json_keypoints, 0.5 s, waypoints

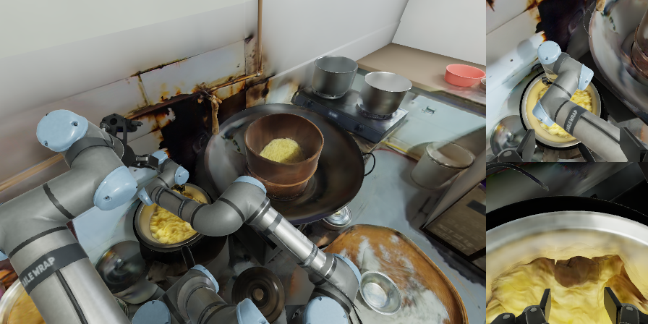R 631 363 726, 3 0 -100, 16 -99 1, 61. L 369 293 1245, 50 2 -87, -3 -100 -4, 88. Camera -101 -38 1747, 69 1 -72, -1 -100 -3
{"right": {"points": [626.8, 363.5, 846.0, 624.2, 403.1, 725.8, 637.2, 323.3, 726.4]}, "left": {"points": [308.9, 291.0, 1348.8, 367.4, 239.6, 1242.9, 370.1, 347.0, 1246.8]}}

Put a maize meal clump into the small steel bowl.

{"right": {"points": [626.0, 360.2, 811.1, 623.9, 400.2, 690.9, 636.2, 320.2, 691.4]}, "left": {"points": [308.9, 291.0, 1348.6, 367.5, 239.5, 1242.7, 370.2, 347.0, 1246.6]}}
